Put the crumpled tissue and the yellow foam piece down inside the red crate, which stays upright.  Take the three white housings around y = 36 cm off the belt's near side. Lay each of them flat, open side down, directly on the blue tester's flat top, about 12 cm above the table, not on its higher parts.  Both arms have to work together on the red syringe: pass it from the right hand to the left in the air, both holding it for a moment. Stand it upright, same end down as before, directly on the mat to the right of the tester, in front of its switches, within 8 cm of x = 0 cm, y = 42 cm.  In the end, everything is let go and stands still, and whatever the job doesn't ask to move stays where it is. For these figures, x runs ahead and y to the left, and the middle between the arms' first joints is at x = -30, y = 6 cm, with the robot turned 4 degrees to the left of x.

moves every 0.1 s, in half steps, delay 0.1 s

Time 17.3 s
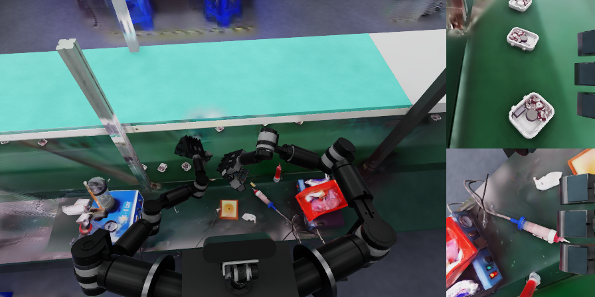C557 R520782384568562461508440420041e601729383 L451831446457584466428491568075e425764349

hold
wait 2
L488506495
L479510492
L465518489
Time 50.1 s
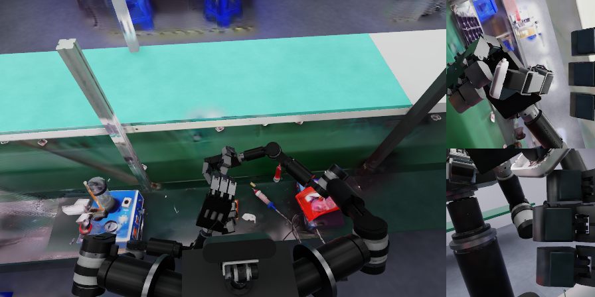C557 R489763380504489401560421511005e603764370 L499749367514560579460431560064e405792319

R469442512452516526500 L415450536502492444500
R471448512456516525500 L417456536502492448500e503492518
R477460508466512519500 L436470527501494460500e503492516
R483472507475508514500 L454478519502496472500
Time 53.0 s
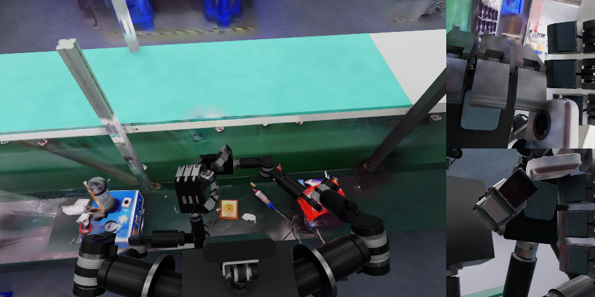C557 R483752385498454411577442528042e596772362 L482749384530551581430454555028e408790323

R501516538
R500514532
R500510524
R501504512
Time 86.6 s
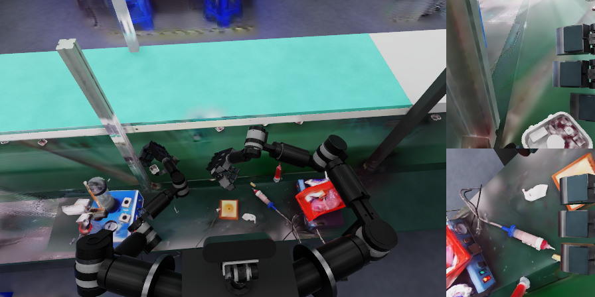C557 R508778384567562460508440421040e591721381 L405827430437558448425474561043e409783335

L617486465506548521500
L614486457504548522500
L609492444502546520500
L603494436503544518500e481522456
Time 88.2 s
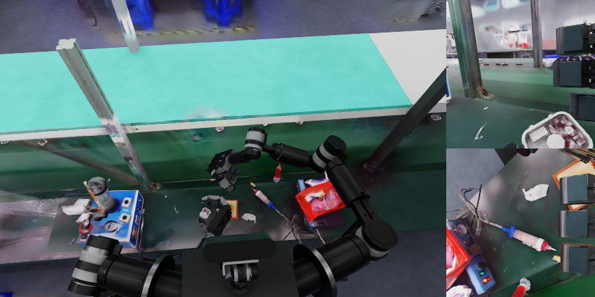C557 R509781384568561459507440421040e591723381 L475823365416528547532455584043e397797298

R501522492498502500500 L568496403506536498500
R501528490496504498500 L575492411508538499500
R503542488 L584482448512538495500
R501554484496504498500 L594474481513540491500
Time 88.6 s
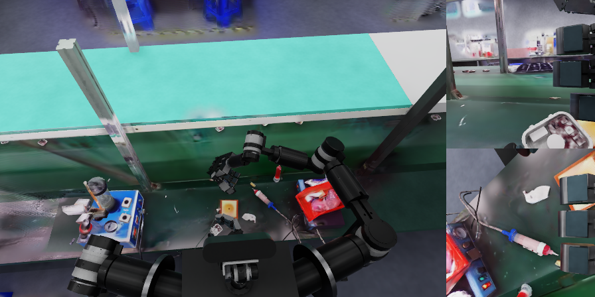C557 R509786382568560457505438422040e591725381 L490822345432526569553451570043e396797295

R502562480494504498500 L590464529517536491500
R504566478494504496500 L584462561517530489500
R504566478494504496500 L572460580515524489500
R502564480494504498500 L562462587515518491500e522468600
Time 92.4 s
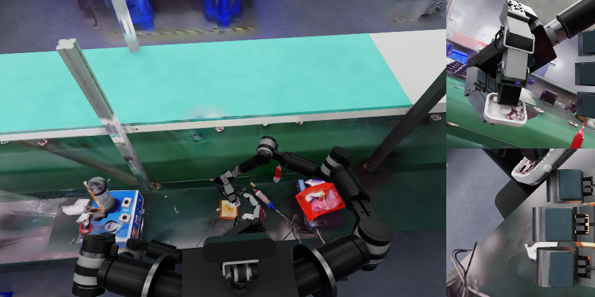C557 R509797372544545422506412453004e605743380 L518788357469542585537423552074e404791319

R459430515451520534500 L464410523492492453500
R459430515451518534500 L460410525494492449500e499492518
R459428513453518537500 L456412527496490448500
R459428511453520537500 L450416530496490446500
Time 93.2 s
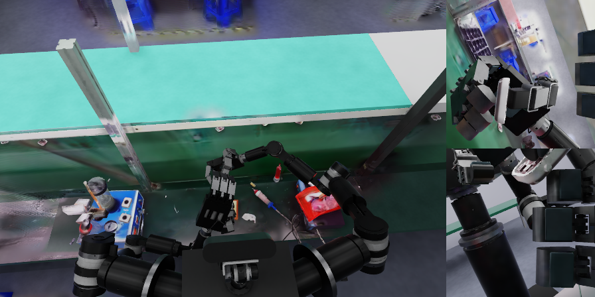C557 R492768379506494400550414509004e606761372 L499754367504562579467427559074e405790323

R463436513457516533500 L434444523503492440500
R465440509462516531500 L436452521502494444500
R467446508464514527500 L438458519502496446500
R475458506472510520500 L453470514501496460500
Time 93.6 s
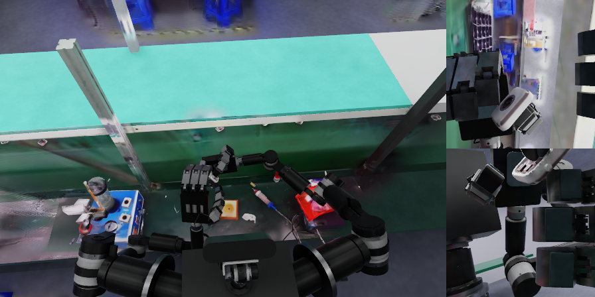C557 R485755381499465406570432524004e601770365 L486743372526554580437447557074e407790323

R482470505481508515500 L467480512500496472500e515494509
R492486503489504507500 L484490505501498486500e509494511
R498496500 L494498502
hold
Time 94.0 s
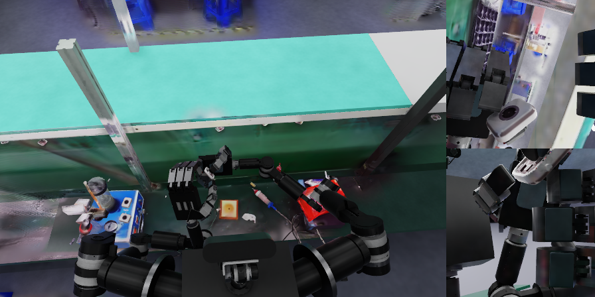C557 R481750382499454411576442529004e597774361 L480739374533549581427459555074e410789324

hold
hold
L504508506
L505516512500500498500
L506528521498498496500
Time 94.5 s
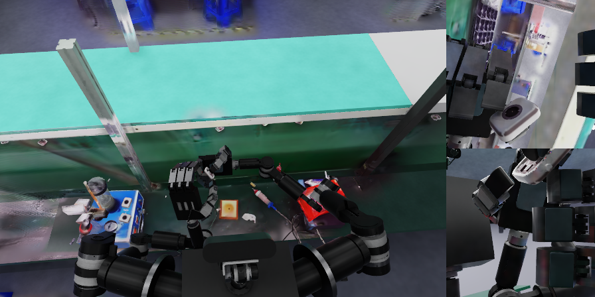C557 R481750382499454411576442529004e597774361 L480741375533548581427459555074e410789324

L508538527
L508536527
L506532527500498498500
L504522520
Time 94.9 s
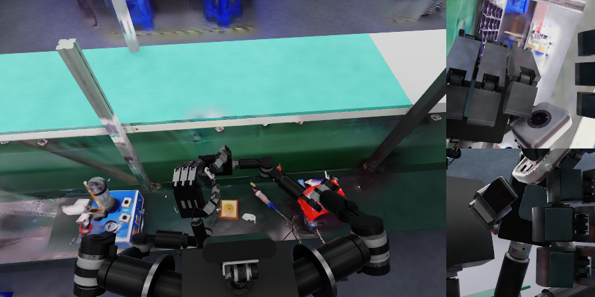C557 R481750382499454411576442529004e597774361 L482747380534548581426460555074e412788324

L501514516
L499506510500500500486
L498502506500498500486
L498500502500500500490
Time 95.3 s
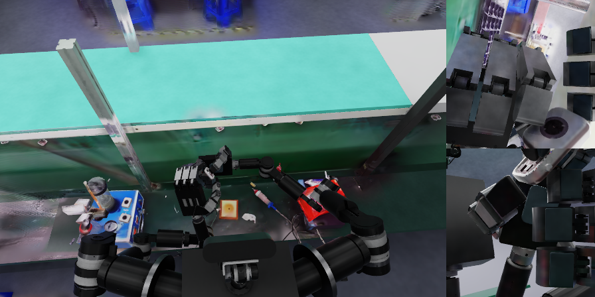C557 R481750382499454411576442529004e597774361 L483750382534548581426461554059e413788324

L498500502500500500486
L498500500500500500496
L498500500500500500493
hold
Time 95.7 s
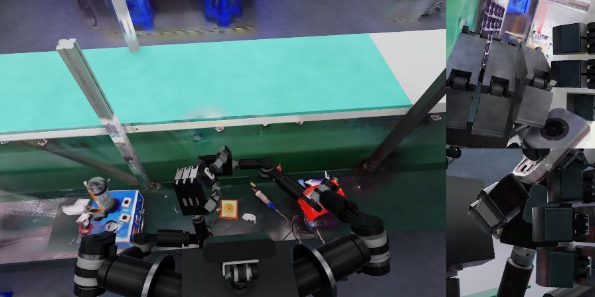C557 R481750382499454411576442529004e597774361 L483750383534548581426461554040e413788324

hold
hold
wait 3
R500500500500500500505
R502500502500500500506
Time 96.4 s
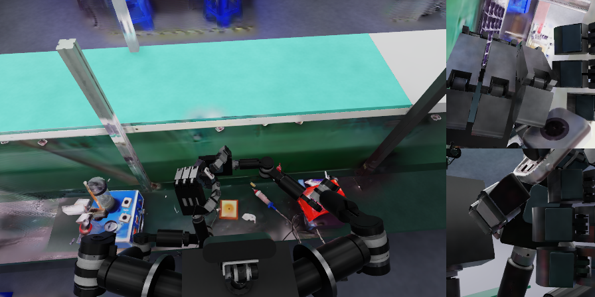C557 R481750382499454411576442529005e597774361 L483750383534548581426461555040e412788324

R504498502500500500516
R504496502500500500514
R504496502500500500518
R504498502500500500514
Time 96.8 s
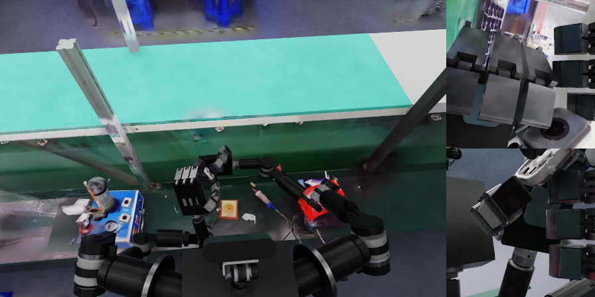C557 R482750382499454411576442529031e597773361 L482750383533548581425461554040e412788324

R503504512500500500510
R502508520500500500505
R502512530
R501518536
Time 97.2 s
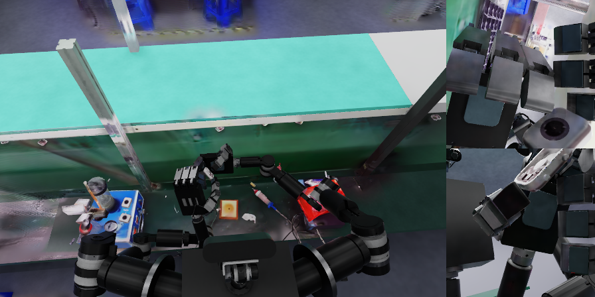C557 R483751385498454411576442529040e596772362 L482750383534548581425461554040e412788324

R500514532
R500508522
R499504510
hold
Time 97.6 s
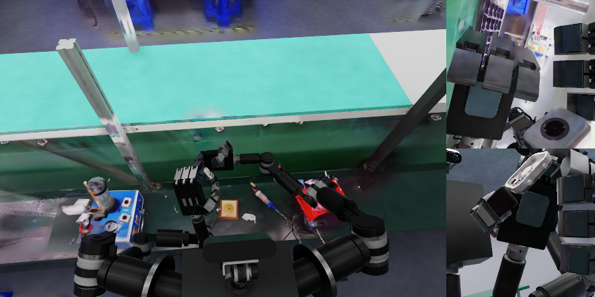C557 R483754392498453412576442529041e592769363 L482750383534548581425461554040e412788324

hold
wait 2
R512508503506498498500 L487510489504492506500
R522516506512498495500 L474520478505486514500
R536528507523496490500 L453536460508476525500
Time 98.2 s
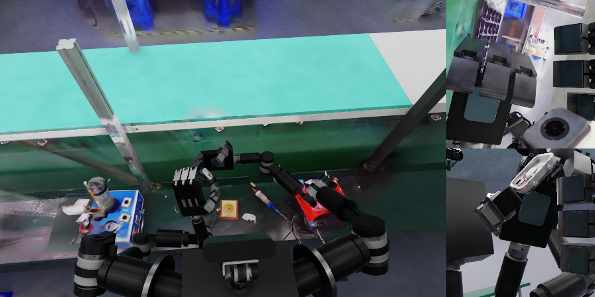C557 R485755392499457410576441528040e593767365 L479752381527548584425456549040e410789323

R549540510531494488500 L436548447510468531500
R559548515533492485506 L425554438509464535500
R563552517535494483506 L421558438507460537500
R567554519540494481500 L416558439503458536500
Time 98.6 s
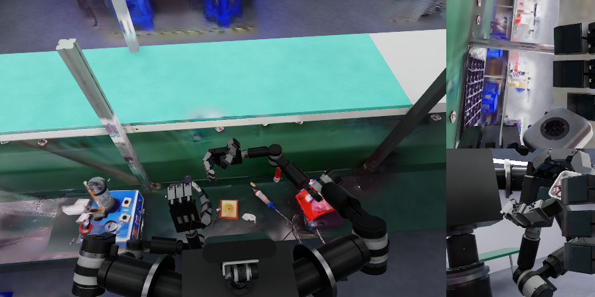C557 R496764394500480402567428515045e599763370 L464762369490545589428435525040e402792317

R569558519542494479500 L412556441499458538500
R572560524544492477505 L410554447493460538500
R574564528546492475505 L407554453489462535500
R576562532548494474500 L403550460481466533500
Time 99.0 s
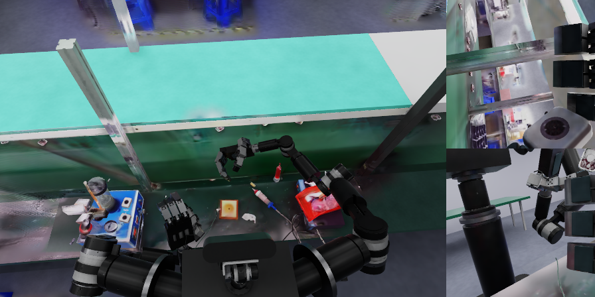C557 R511777399505513401554416492049e609759374 L445774358452540578444417508040e391795307

R576564534550494472505 L402548466475468532500
R575564536550494470506 L406542475471476532500e420488468
R573562538549494468500 L409538481468482530500e416480473
R567560539549494466500 L413534487464488527500
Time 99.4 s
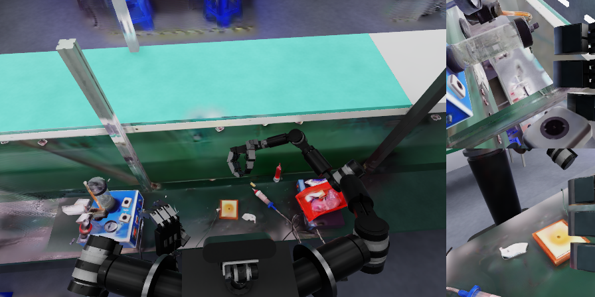C557 R526791405517545412537415463056e620754376 L424783352429540558462409516040e375792299

R563556539551494466500 L417532490462494527500
R559550537551492466500 L423530490458500529500
R557548537549492466500 L427528490456506529500
R549544536547492465500 L431528491456512529500
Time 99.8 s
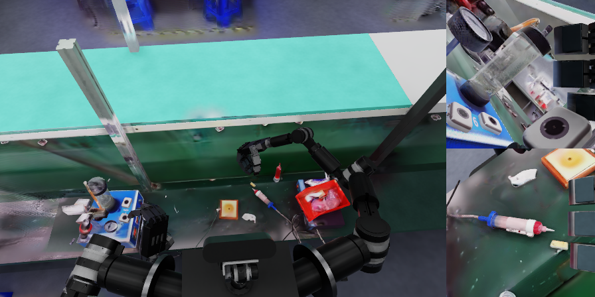C557 R539802413536567435519427435055e629750377 L408789350421540545480412544040e354781294

R546540534547492465500 L435526489454516529500
R542536531547492465500 L441526487454520529500
R540534531547490463500 L443526486456524531500
R534530529547490463500 L447526484457528533500
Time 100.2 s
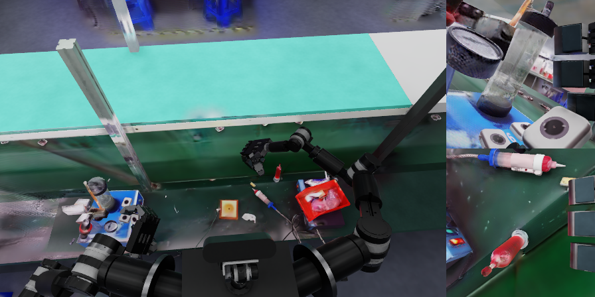C557 R548810420558572462507449414055e631747377 L396794348419538544506430571040e334759296

R530526526545490465500 L451526482459530533500
R528524524543488465500 L455524481461534533500
R524522522541488467500 L458522479463536533500
R521518520540488469500 L460524479465536533500
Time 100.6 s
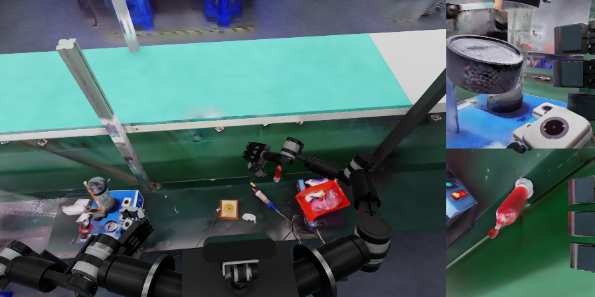C557 R553814424575565486505474404055e629747377 L388798345421534552534453582040e324732303

R519518517538490469500 L461524481469536532500
R513516513530492476500 L469524486478530526500
R509512509521492482500 L477524488484524521500
R508506507513496489500 L488524493491512511500
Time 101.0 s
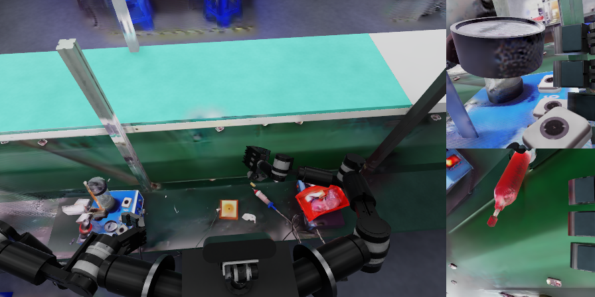C557 R557818428587549507509498400055e624751376 L381805340429530563561482577040e325708311

R502502502504498496500 L494520500498504504500
L498514500498502500507
L500508500500500500507e501508510
L498504498500500500514e503506512
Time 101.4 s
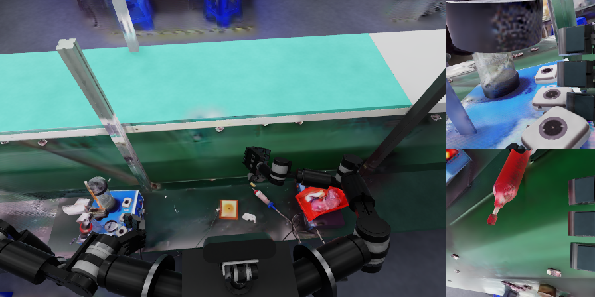C557 R558818428588547508509500400055e623752376 L380807341430529565564483575045e326706311

L499502492498500500515
L496496494498500500512
L496496494498498500507
L496492494500500500509
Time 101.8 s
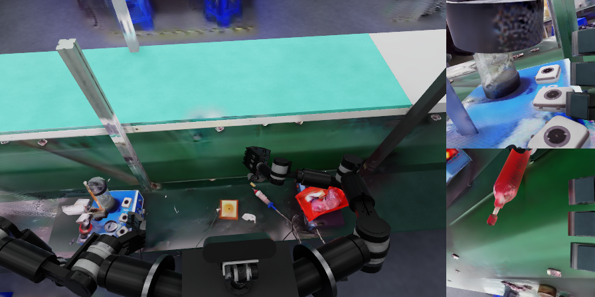C557 R558818428588547508509500400055e623752376 L380807340430529565563483575066e326706313

L496492494500500500507
L498486496
L498480498
L498480500
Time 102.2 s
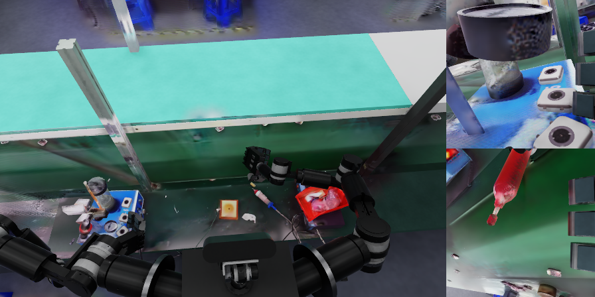C557 R558818428588547508509500400055e623752376 L379804339430530565563484576074e327704314

L500482500
L500490500
Le505500512
Le503502510
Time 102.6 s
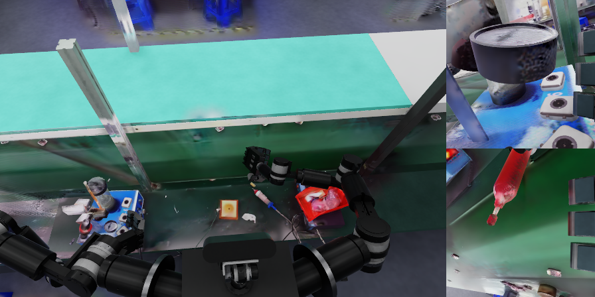C557 R558818428588547508509500400055e623752376 L379802339430530565563484576074e328702315

hold
hold
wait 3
R512504499 L516498501506502500500
R522508498 L530496502512506501500
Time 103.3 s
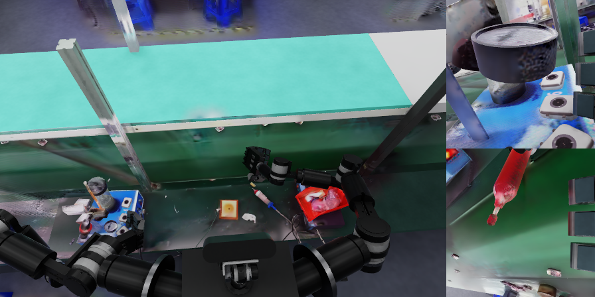C557 R558818428588547509510500400055e624752376 L380802339430529565563484576074e328704316

R540512497 L558496502522510500500
R550512498500502500500 L578494504530512500500
R550508502 L598496506532512500493
R546504504 L610498508536514503493
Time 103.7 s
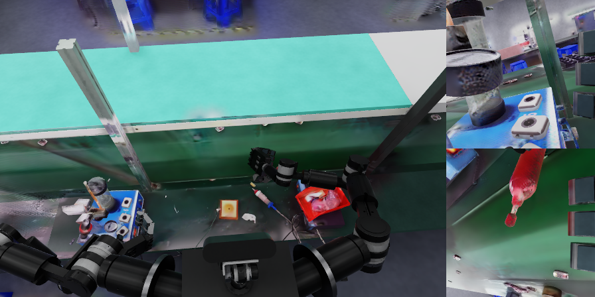C557 R566820427588547508509500400055e631752375 L393800340435515575570472566069e324719308

R534502505500500500490 L615506513532512502500
R522502506500500500490 L619510517528510502500
R510500507500500500492 L619514521524510502495
R504500506500500500489 L618518525520508504495
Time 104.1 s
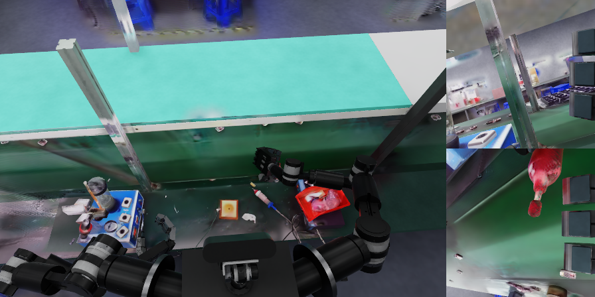C557 R572821429588547508509500400032e636751374 L420802343443492582577460549058e330751296

R502500504500500502493 L618522531516506505500
R502500504500500502489 L618524533510504505500
R502500504500500500488 L614524537504502506496
R500500502500500500487 L611524539500500506500
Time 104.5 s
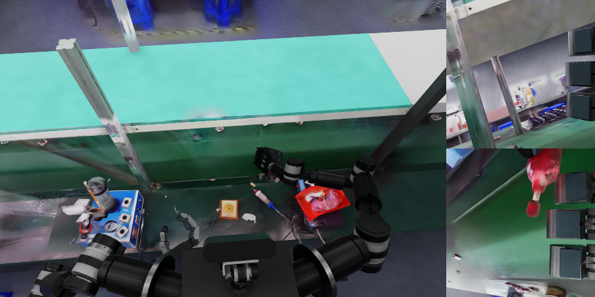C557 R572821429588547509510500400010e637750374 L444806350447480583582461543053e345774292

R500494500 L603522540493498508500
R500488500 L597520540489498507500
R496470500 L589518539485498507500
R492454501 L581512540485496509500
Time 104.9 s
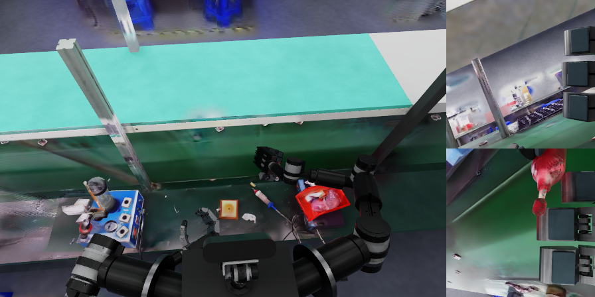C557 R572818429588547508510500400011e637749374 L464810359448480583584469545054e365788294

R490450501 L575508540481496509500
R488452501 L573506542479496508500
R492470499 L571502542477496508500
R496486500 L571496544475496510500
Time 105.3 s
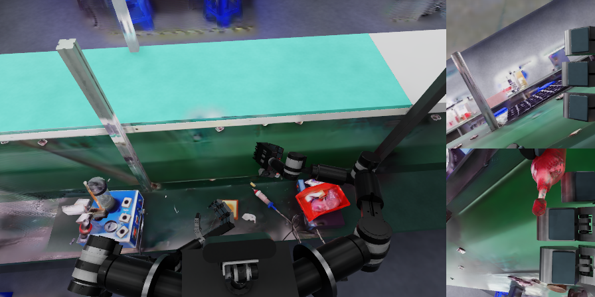C557 R570808430588548508509501400011e636745376 L479812368446489584584482551054e386794305

L567492545475496510500
L565490545475496510500
L550490534479498508500
L536492523486498505500
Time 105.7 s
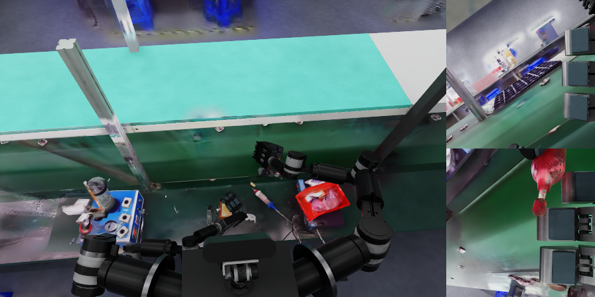C557 R570808430588548508509500400011e636745376 L491810375445498584584496555054e403793317

L517498511492498501500
L504498504
hold
hold
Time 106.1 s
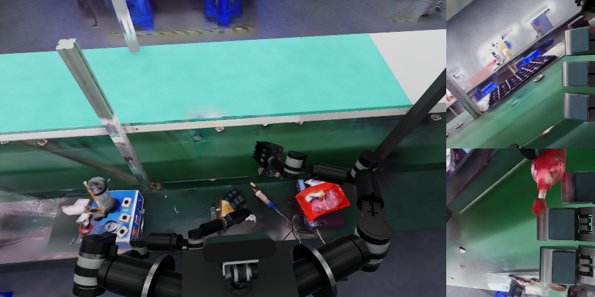C557 R570808430588548508509500400011e636745376 L494810377445501583583500555054e410790321

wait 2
R490498495 L510506505498504502500
R481496490 L517514507494508506500
R463494483 L531522512485514509500
R452494478500502500500 L543528517481520511500
